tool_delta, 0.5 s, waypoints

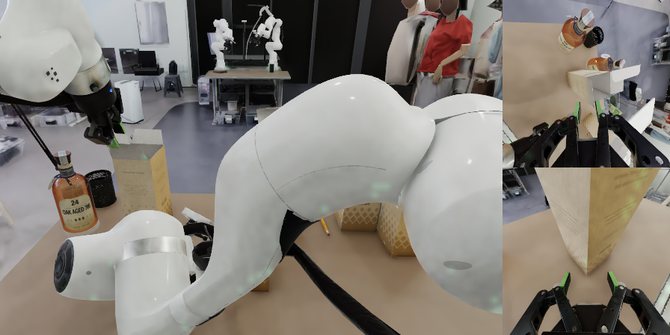R -66 515 530, 54 61 58, 76 -5 -65, 77. L -304 254 683, -3 85 52, 9 -52 85, 31. Camera 580, 0 43 90, 100 0 0

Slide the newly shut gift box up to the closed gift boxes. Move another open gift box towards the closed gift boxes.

R481496539493526510504 L500500500500500500499
